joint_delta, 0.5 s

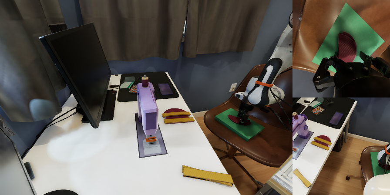R joints -32 63 -2 -122 -21 185 -47, 380 -230 -213, -1 0 -100, -59 81 1, 89. Camera 98 691 460, 74 -39 -55, -48 -88 -2

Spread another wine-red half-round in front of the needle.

R496502503506497497492500
